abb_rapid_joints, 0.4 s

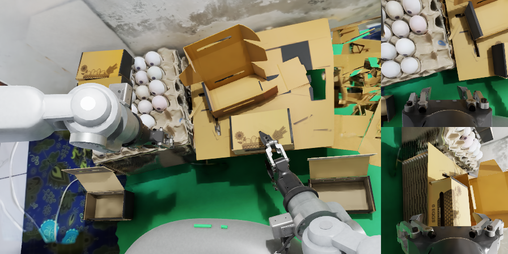R joints -40 31 -53 108 -24 -26 19, 390 -103 209, 74 47 -47, 51 6 86, 97. L joints 146 48 -87 -114 -158 9 -60, 369 132 284, 9 0 -100, 2 -100 0, 52. Camera 161 -203 1006, 32 33 -89, 10 -94 -32
T_ROB_R: MoveAbsJ [-39.8,31.1,-53.1,107.7,-23.6,-25.9,18.7], vmax, fine, tool0;
T_ROB_R: g_MoveTo 96.5;
T_ROB_L: MoveAbsJ [145.8,48.3,-87.1,-114.2,-158.3,9.1,-59.5], vmax, fine, tool0;
T_ROB_L: g_MoveTo 51.7;

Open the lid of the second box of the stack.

T_ROB_R: MoveAbsJ [-39.4,32.1,-53.0,107.1,-23.7,-26.2,18.2], vmax, fine, tool0;
T_ROB_R: g_MoveTo 96.6;
T_ROB_L: MoveAbsJ [147.7,45.4,-89.5,-115.3,-158.0,7.6,-61.6], vmax, fine, tool0;
T_ROB_L: g_MoveTo 41.8;
